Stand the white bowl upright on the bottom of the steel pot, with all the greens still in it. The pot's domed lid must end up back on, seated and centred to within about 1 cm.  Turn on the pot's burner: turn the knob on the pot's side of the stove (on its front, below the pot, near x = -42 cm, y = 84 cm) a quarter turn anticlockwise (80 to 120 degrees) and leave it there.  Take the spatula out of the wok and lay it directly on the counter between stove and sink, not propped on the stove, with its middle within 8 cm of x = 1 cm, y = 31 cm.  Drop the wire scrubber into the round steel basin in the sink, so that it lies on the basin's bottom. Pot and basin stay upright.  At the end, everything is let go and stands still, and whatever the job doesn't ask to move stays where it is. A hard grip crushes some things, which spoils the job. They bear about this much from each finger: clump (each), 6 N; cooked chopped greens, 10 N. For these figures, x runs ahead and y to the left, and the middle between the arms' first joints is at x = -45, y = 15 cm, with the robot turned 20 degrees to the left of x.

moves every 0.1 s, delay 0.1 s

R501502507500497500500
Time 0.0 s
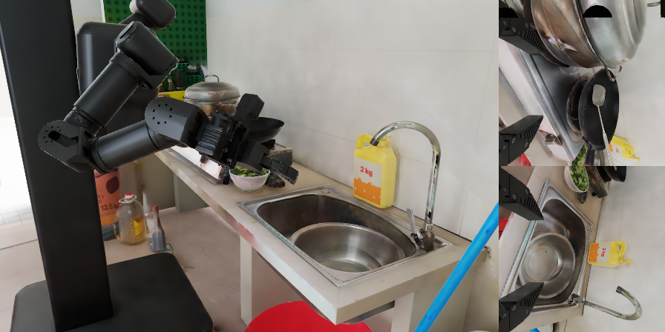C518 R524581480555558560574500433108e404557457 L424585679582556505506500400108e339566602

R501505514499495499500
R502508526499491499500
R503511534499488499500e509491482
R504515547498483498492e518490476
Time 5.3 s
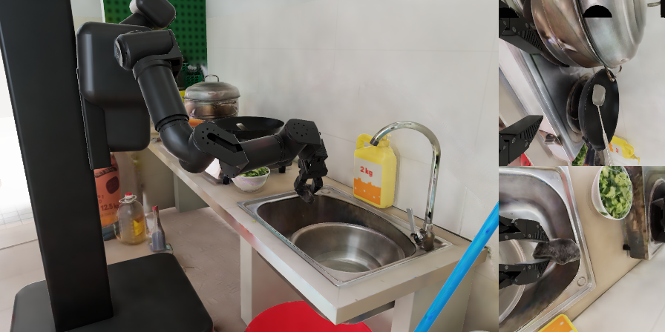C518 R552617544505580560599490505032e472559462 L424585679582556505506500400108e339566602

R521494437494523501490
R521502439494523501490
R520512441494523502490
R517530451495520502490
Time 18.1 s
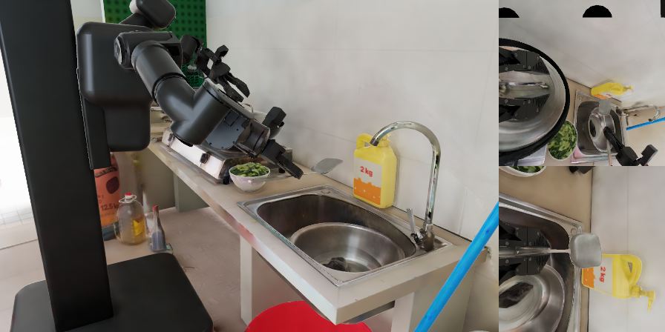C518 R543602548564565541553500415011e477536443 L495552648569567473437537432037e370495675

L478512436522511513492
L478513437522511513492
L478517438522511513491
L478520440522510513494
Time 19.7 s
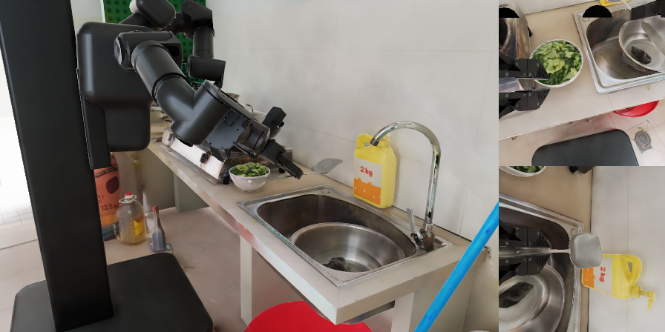C518 R543602548564564541553500415011e477536443 L478602588536593508410537478018e446479638

L498502503e500505503
L499502503
L499501503
L499501504
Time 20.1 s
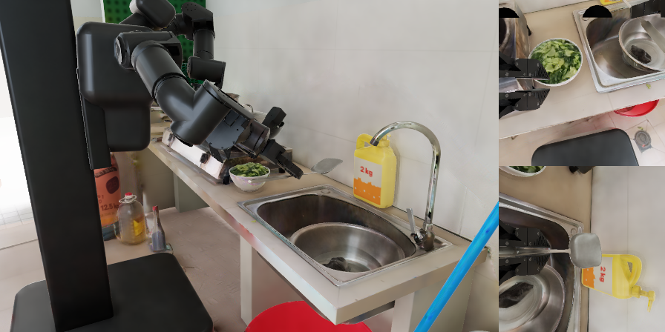C518 R543602548564564541553500415011e477536443 L478603588536593507410537478018e447481639

L498501503
L499501502
hold
hold
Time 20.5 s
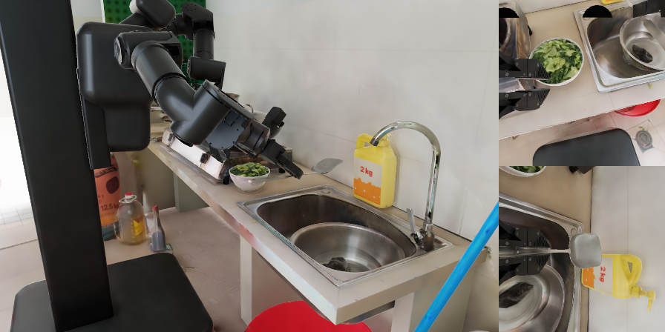C518 R543602548564564541553500415011e477536443 L478603588535593508409536478018e447481639

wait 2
L502507500
L504513500
L506523500
L509530499e508539506
L506527500e505541509
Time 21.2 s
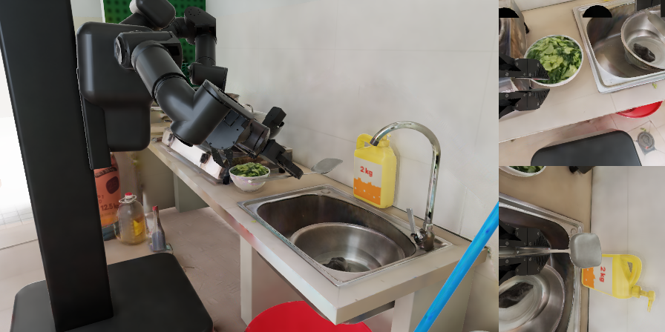C518 R543602548564564541553500415011e477536443 L481611589536593509410537479018e449488639

L504521498
L505514498
L504512500
L502508499500499500482e498519506
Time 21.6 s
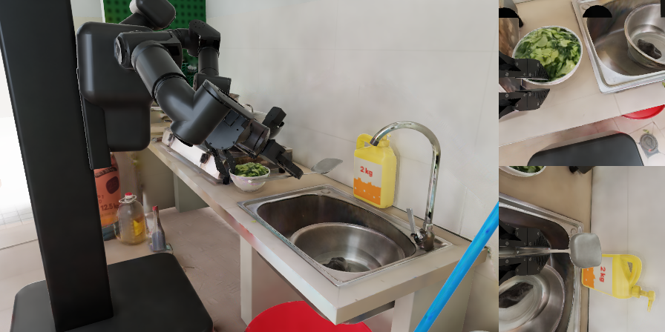C518 R543602548564564541553500415011e477536443 L483618589535593508409536478018e450498641

L501504499500499500482e497519509
L499501496499500501489
L502499497499500500494
L502493496499500499494
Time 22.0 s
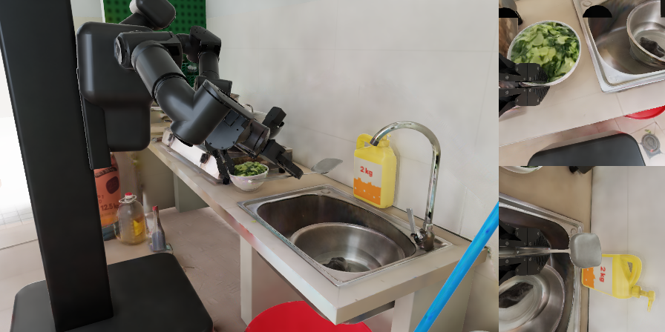C518 R543602548564564541553500415011e477536443 L482619590535593509409536478006e449502642

L502487494499500499495
L505471492
L510457491e496483503
L514441493500501497494e492474507
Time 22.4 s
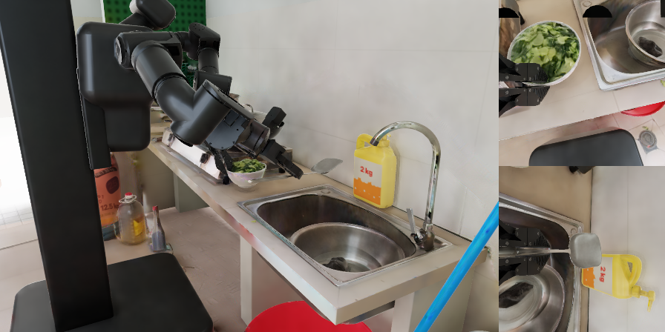C518 R543602548564564541553500415011e477536443 L481613588533594509409534477006e449498643

L514432496
L517427498499501497494
L517426500500500496494
L516426501500500496494
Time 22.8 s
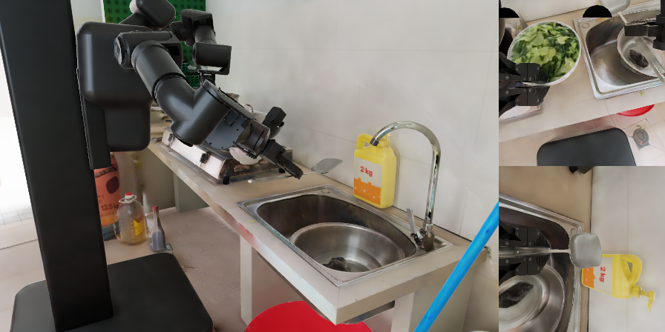C518 R543602548565564541553500415011e477536443 L483585587532594509409533477006e442482645

L516426501500501496494
L514427510500498496494e468452501
L512428517500496496494e461452503
L507435534501493496494
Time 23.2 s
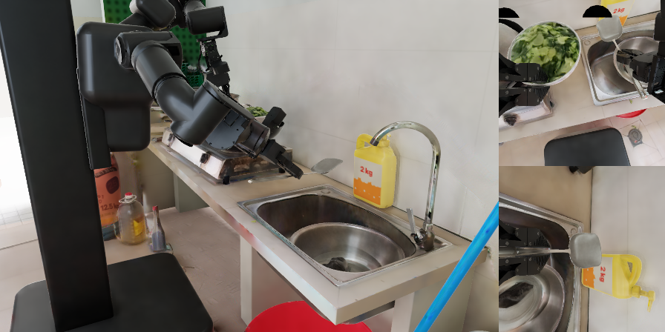C518 R543602548565564541553500415011e477536443 L485561590531595509409532475006e433467646

L502443544501491496494
L494458554500489497494e449481521
L491467557500488496494e446484520
R497502506 L488478565502486497494
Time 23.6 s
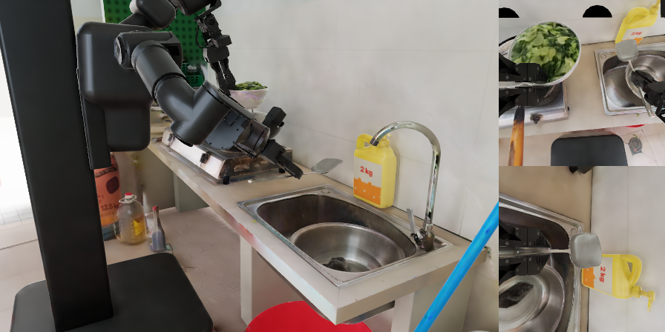C518 R543602548565564541553500415011e477537444 L481541612531594514414534461006e413459655

R495503512 L486486566501485498494
R490507526500501500490 L484494565501485498494
R487509536 L484497565501486498494e455507516
R481511547502500500490 L483499564501486499494e455506512
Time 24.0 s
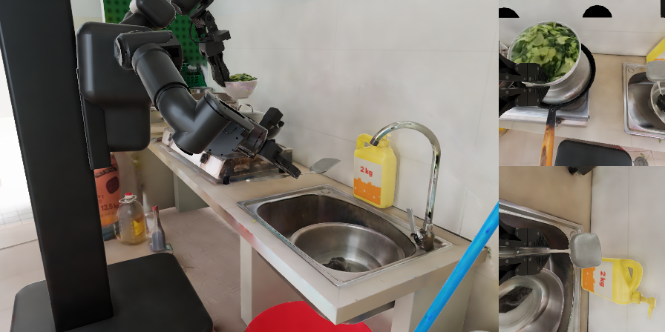C518 R541604555566564540552499415011e476544449 L475539635528594520423534446006e397462663

R482511550501501499490 L482499567501485498494
R480513551e489542547 L482500567501485498494
R480512552501501500490e486538549 L482501565501486499494
R481512549 L482501564501486499494e468509502
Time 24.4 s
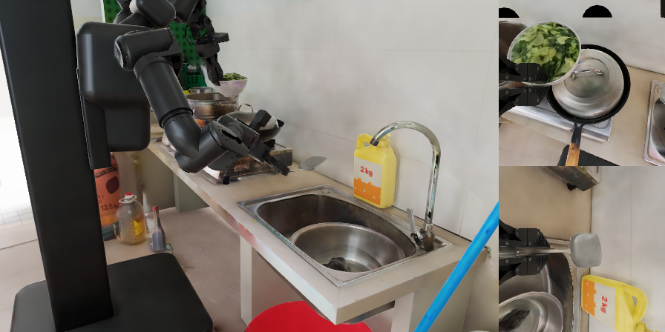C518 R534609574567563539551499414011e473560466 L466540662523594525436535431006e381468668

R480513550501501500490 L482500565501485498494e471506499
R482514546 L482498568501485498494
R482517542 L482498568501485498494
R487522530500501500490e484513531 L481500566501485499494
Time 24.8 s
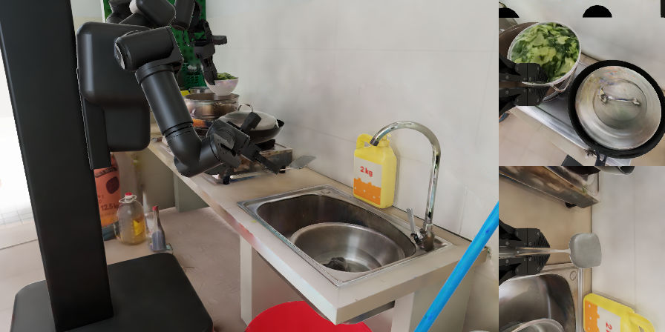C518 R526614593568562539550500413011e469569484 L458542688518594530451534420006e371472669

R490526522e483510524 L482499567502485499494
R491530511 L485498558502487499494
R494529505 L488497548501489499494
R496521501 L493496533501493499494
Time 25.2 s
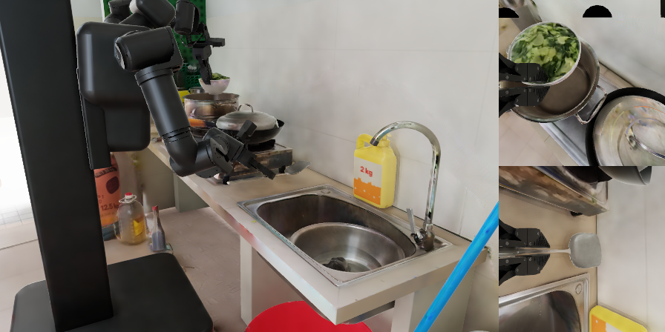C518 R524623601569561539549500413011e464573493 L450544711512594532467534412006e368474669

R496515500 L495495525502495499494
R497507500 L499494513
R497504500 L501494507
R498502500 L502494504
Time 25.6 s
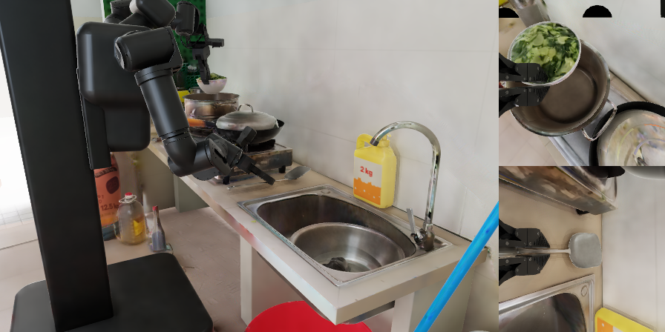C518 R523628601569562538549500413011e463573494 L447545718510594532473534410006e368474670

R498501500 L502494504
R498501500 L503494504
R498501500 L503493504
R498501500 L502494503
L501496502
L501498501
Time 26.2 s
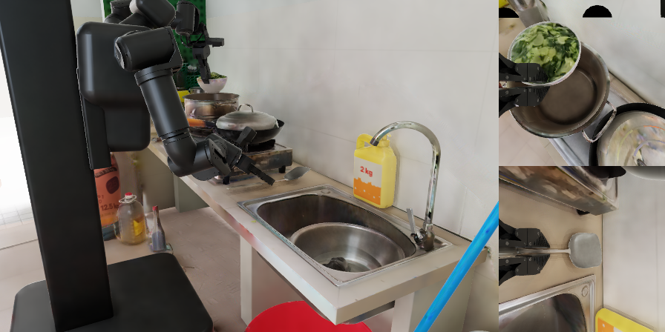C518 R523628601569562538549500413011e463573494 L448543719510594534473535410006e368474670

hold
hold
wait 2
R500500500500500500522 L501506500
R500499500500500500522 L501512501
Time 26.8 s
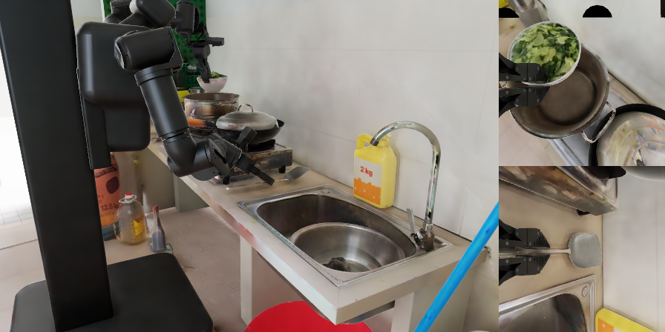C518 R523628601569562539549500413012e463573494 L448543719511593534473536411006e368475670

R500499500500500500518 L501528499
R500501499500500500507 L501540499
R500496498 L500550497
R499492498 L500553497
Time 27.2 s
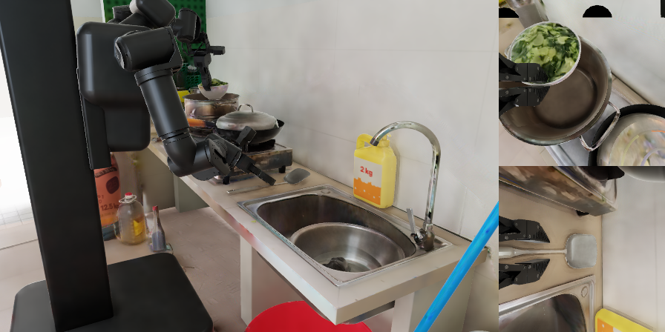C518 R523628601569562539549500413031e463573494 L449557720511593535473537411006e369482673

R497479497 L499553496
R495470495 L499552496
R502460488 L499542496
R507457481 L499532497
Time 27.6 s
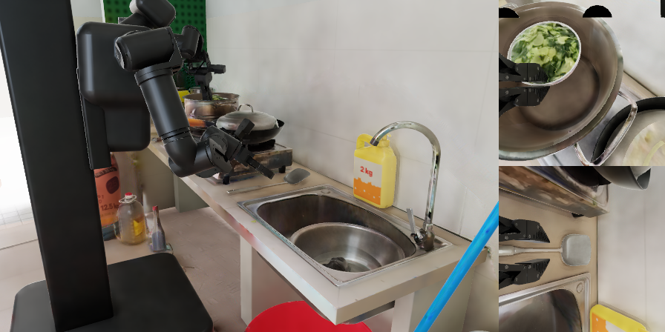C518 R521617599568562539549500413031e465572490 L449577720510593535473536411006e370491676

R512460479 L500520498
R512466482 L500514498
R509477487 L500507499499500500514
R507485492 L500502499499500500511
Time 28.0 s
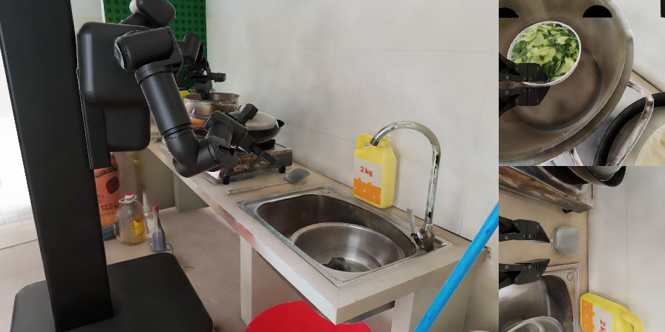C518 R525605592568562539549500413031e468570484 L449582720510593535473536411007e371494676

R503494496 L499501497499500500507
R502497498 L497505495
L495500492
L494494490
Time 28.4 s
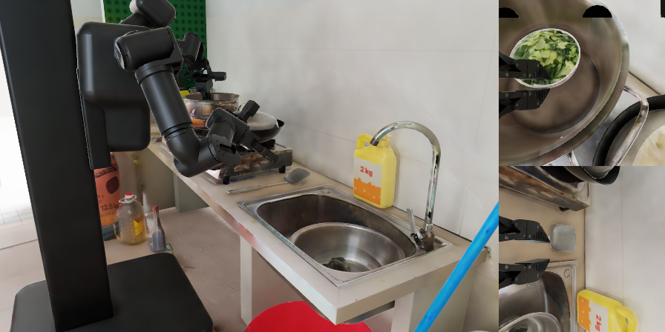C518 R526602590569562539549500413031e469569483 L450581720512593536473538411016e371493676

L494479489
L494467488
L497451490
L498442493
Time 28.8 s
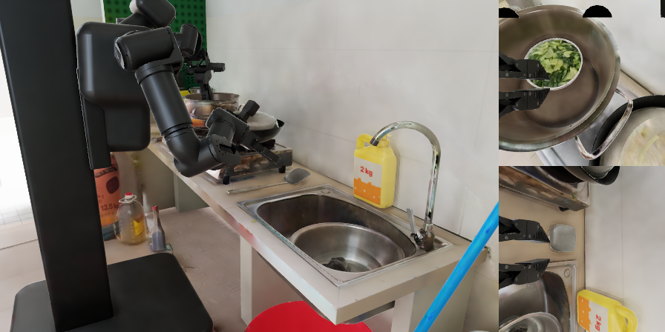C518 R526602590569562539549500413031e469569483 L449568718511593535473537411016e368490675

L508446481495506494500
L516456467492511489500
L525483450488515484510
L533503441486518481510
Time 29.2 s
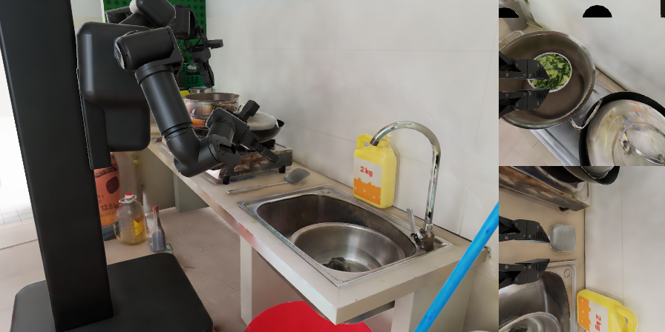C518 R526602590569562539549500413031e469569483 L456545707530592526467536413018e361485671

L535516433484521480513
L534513435486520480509
L530514439486519481511
L530517437485520482508
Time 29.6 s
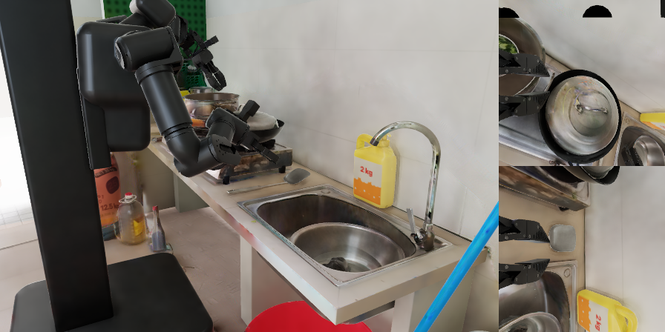C518 R526602590569562539549500413031e469569483 L471547685558581501453534418031e353492670

L525518445486517485509
L521516452487515487506
L514513466491510492506
L507513477493506496500
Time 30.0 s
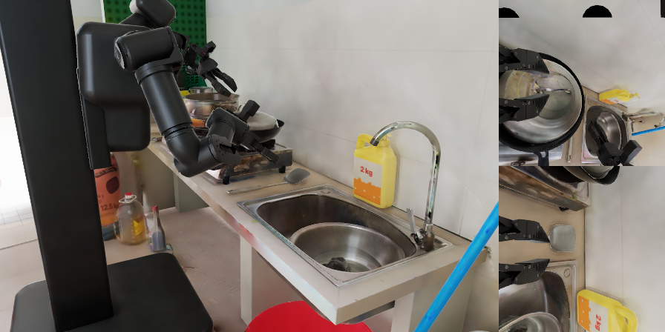C518 R526602590569562539549500413031e469569483 L483550666573563474443535426040e353496671

L502507486496503499500
L498508493497501501500
L498505495
L498506495
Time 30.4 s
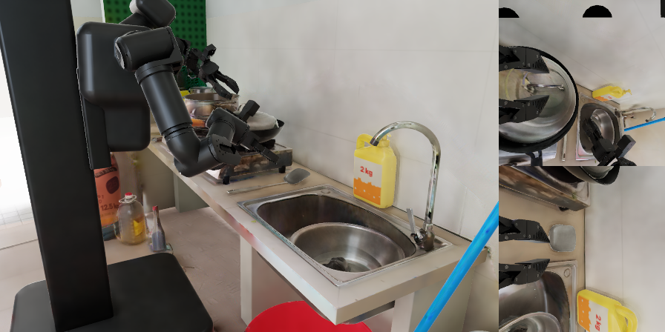C518 R526602590569562539549500413031e469569483 L484551662574560470442536427043e354498672

L498506495
L498505494
L498504495
L499502497
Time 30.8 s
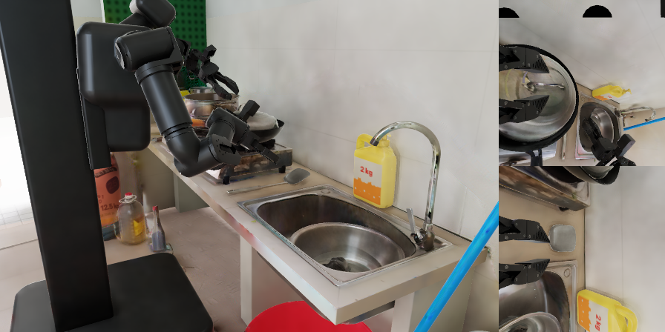C518 R526602590569562539549500413031e469569483 L484553662574560469442534426043e354499672

L500501498
hold
hold
hold
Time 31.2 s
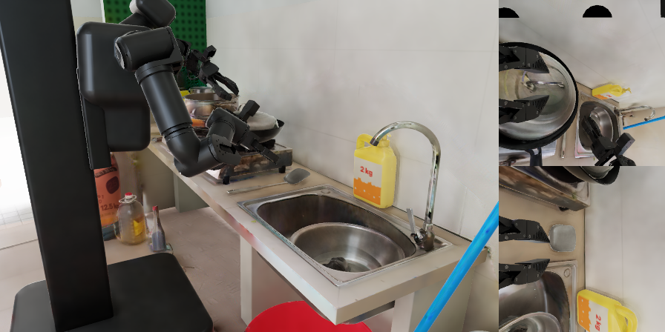C518 R526602590569562539549500413031e469569483 L484553661574560469441533426043e355500672

L504503499500501501500
L508506498499501501500
L516512495497502500500
L522517494497502500500
L521518493498501500490
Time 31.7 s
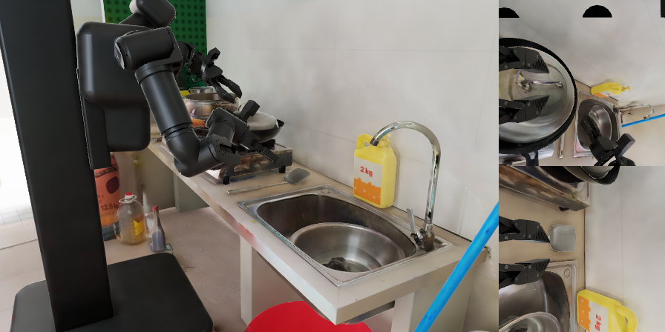C518 R526602590569562539549500413031e469569483 L489557659572560465439531427043e359505674

L518515495499501500490
L513512497499500500485
L509509497499500500490
L504505499500500500468
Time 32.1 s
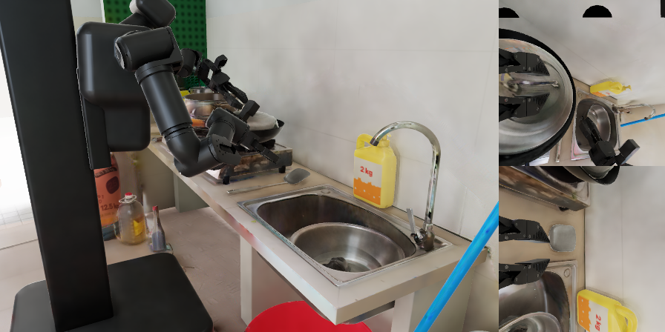C518 R526602590569562539549500413031e469569483 L496563657572559463438529427028e366513676

L502503500500500500472
L501501501501500500482
L499502500501500500493
L499496499501500500493
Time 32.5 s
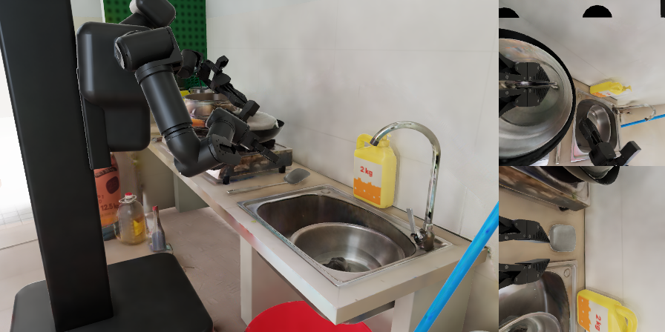C518 R526602590569562539549500413031e469569483 L496563657572559463438530427008e366514676

L500491498501500500493
L502474494502500500493
L504458490503500499493
L507439490503499497493
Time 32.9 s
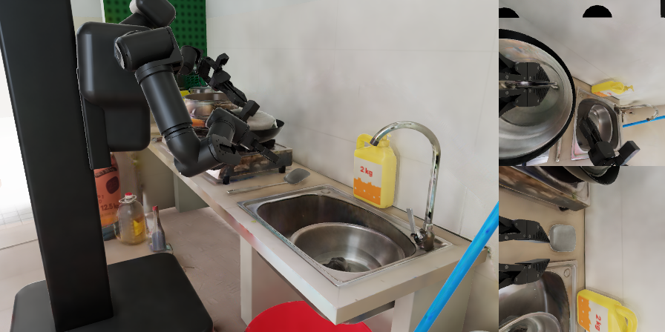C518 R526602590569562539549500413031e469569483 L496559655570561465438529427008e366513676

L508432492503497497493
L499434508503493496493
L489441523502490496493
L478466545502487498493
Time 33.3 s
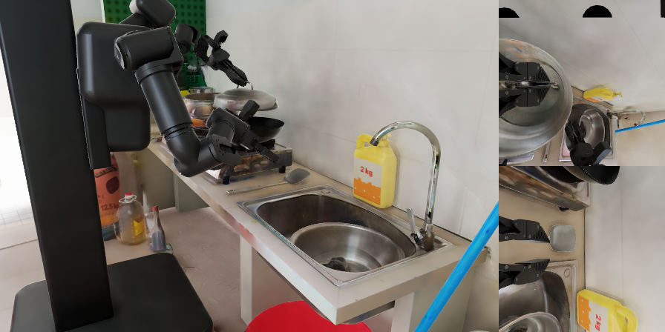C518 R526602590569562539549500413031e469569483 L494534658574561473446531422008e363506674

L471485552502487498493
L467498560502485500493
L467501558501485500493
L467500557500486499493
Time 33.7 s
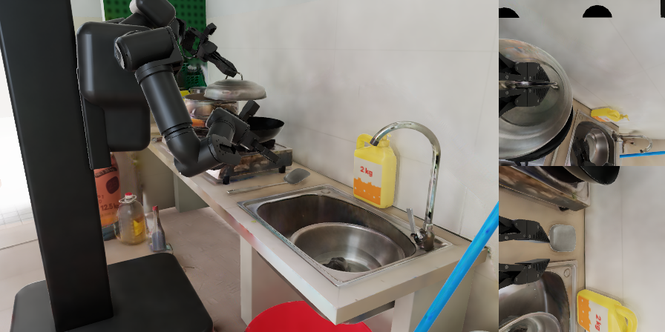C518 R526602590569562539549500413031e469569483 L483531676578561487460533414008e350493669

L467498557500486499493
L467497558501485499493
L467497558501486499493
L467497557501486499493
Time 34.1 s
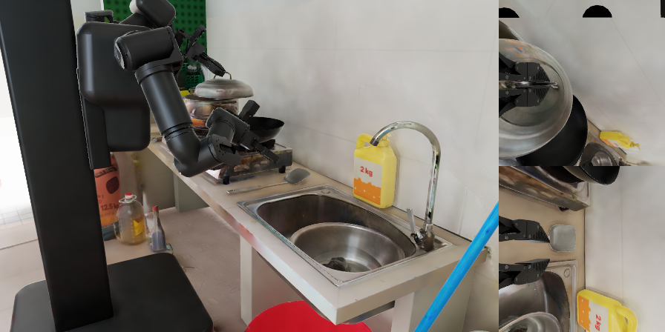C518 R526602590569562539549500413031e469569483 L467532702579561504480532408008e341485661

L467496557501486499493
L472495549501488499493
L477495542501490499493
L485495527501493499493
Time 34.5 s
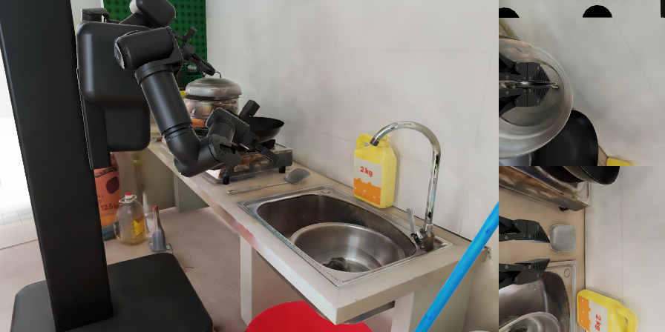C518 R526602590569562539549500413031e469569483 L454533721577562518496533406008e339483658

L490495518501495499493
L497495509
L499495505
L501495502
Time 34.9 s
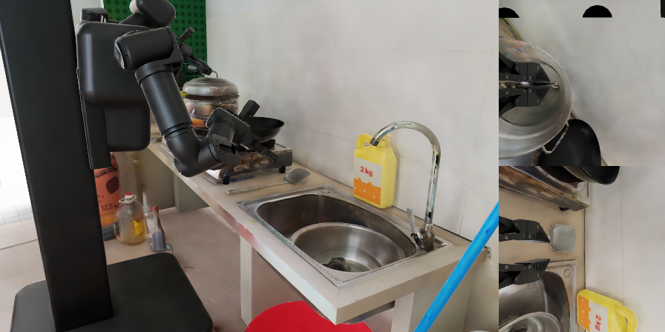C518 R526602590569562539549500413031e469569483 L452533725576562521500533405008e338483658

L501495502
L501495502
L501495502
L501495501
L501496500
L501497500
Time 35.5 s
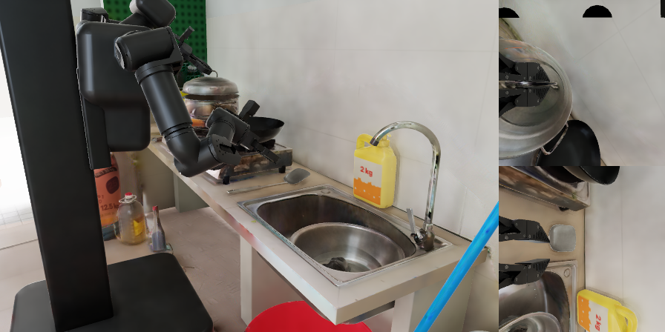C518 R526602590569562539549500413031e469569483 L452532726576561522500533406008e338483658

hold
hold
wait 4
L501506499500500499493
L501512498500500498493
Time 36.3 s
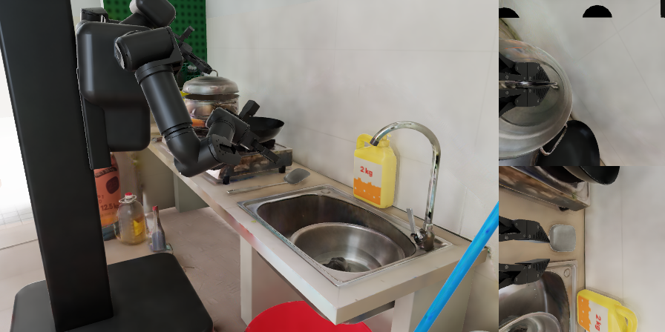C518 R526602590569562539549500413031e469569483 L452531726577560522501534406008e338483658

L500516498
L500515499
L500508499500500500530
L500503499500500500530
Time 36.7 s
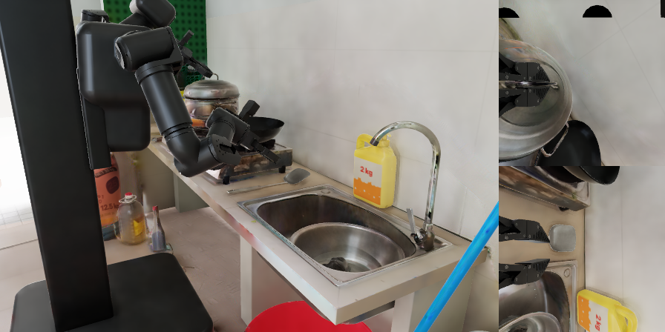C518 R526602590569562539549500413031e469569483 L453536725578559522501534406012e338484658

L495497499500500500525
L490494498499500501510
L477489495498500500500
L466485492498499499500
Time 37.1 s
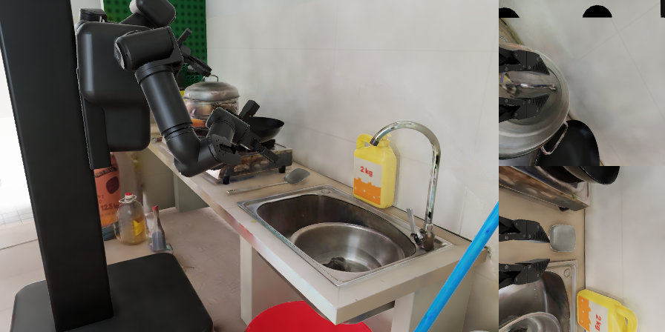C518 R526602590569562539549500413031e469569483 L449531724579558521501533406037e334482654

L450500492494494497500
L441518489490492494500
L436530488488491494500
L436530489488491493500
